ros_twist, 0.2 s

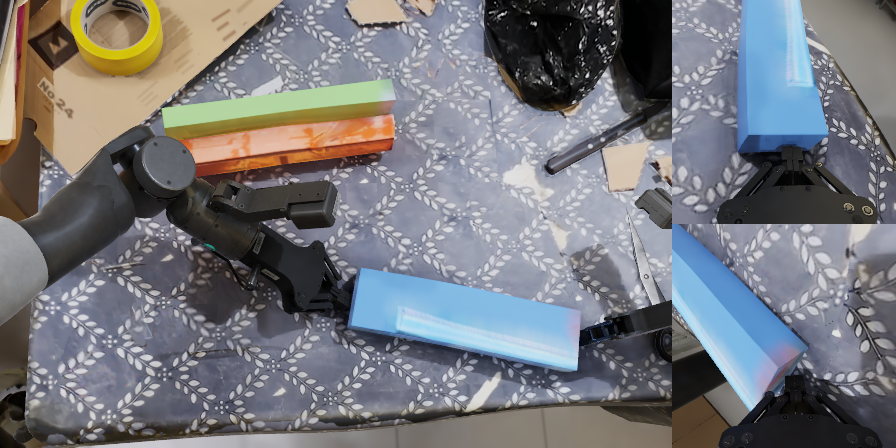R 309 -366 23, -9 63 -77, 19 -75 -64, 0. L 361 -89 16, -41 -78 -48, -91 31 27, 0. Camera 160 -1 883, 32 -9 -94, -4 -100 8

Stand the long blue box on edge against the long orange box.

right_twist: {linear: {x: -0.008, y: 0.004, z: 0.042}, angular: {x: -0.06, y: -0.17, z: 0.00}}
right_gripper: {position: 0.000}
left_twist: {linear: {x: -0.001, y: 0.000, z: 0.047}, angular: {x: -0.03, y: -0.23, z: -0.07}}
left_gripper: {position: 0.000}
